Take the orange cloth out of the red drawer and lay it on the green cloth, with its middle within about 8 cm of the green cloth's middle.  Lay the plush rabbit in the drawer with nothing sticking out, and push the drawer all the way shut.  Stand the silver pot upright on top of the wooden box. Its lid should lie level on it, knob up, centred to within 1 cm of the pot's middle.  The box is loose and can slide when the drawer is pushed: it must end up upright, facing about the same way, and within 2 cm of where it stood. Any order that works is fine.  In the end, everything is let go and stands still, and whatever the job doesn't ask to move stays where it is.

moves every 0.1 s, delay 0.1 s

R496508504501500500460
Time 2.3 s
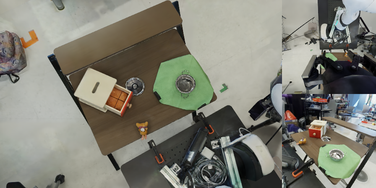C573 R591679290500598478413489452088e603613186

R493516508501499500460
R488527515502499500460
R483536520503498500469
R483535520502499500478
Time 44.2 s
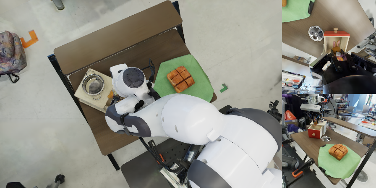C573 R475765328477597511457500410034e549628256

hold
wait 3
R500507498
R499515496500501500490
R498523496
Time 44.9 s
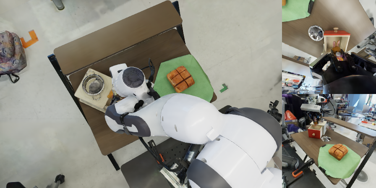C573 R474766327477597511457500410033e548629257

R498529498
R497532500
R497533502
R497531504
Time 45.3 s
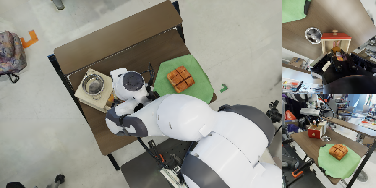C573 R475774326478597510457499410033e546633260

R497527504
R497522505
R498518504
R498514504
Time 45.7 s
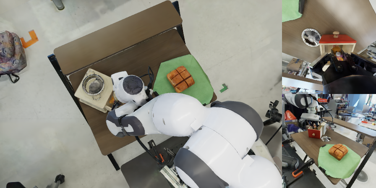C573 R474781326478597510457499410033e543637263

R498512503
R498508503
R498508503
R498508503
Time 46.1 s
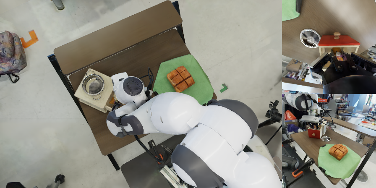C573 R474785326478597510456499410033e542640264

R499509503
R499508503
R499505503
R499503502
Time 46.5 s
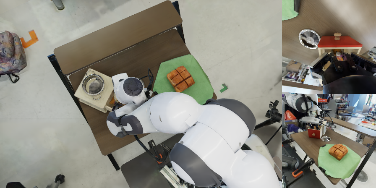C573 R474787326477597510456499410033e542641265

R499501502
R499500502
R499500502
hold
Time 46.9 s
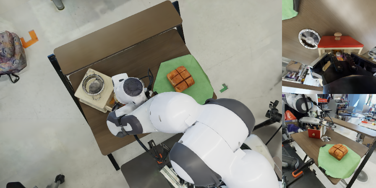C573 R474787327477597511456500410033e541641266

hold
hold
hold
R501500499500500500514
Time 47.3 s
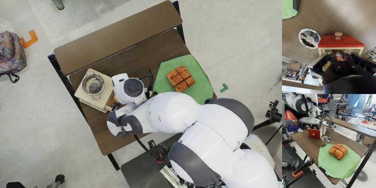C573 R474787327477597512456500410033e541642266

R501499499499500499506
R501499499499500499506
hold
R501495499
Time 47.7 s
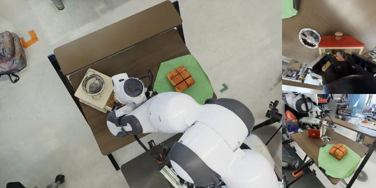C573 R474787327476596512456500410038e541642266

R501491499
R501483498499500499510
R501476498499500499510
R502464498499500499508
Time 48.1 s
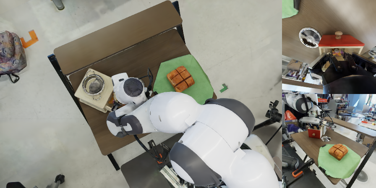C573 R473785328476596512456501410044e542640265

R504455496
R506456494
R508459493
R510471492498501497500
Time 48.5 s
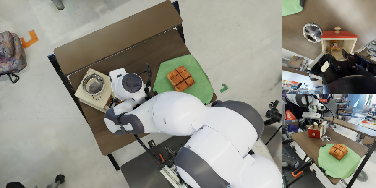C573 R471776329475596512457500410049e544636262

R511482493498502497500
R510491493499502497500
R509495494499502497500
R508496494499502498500
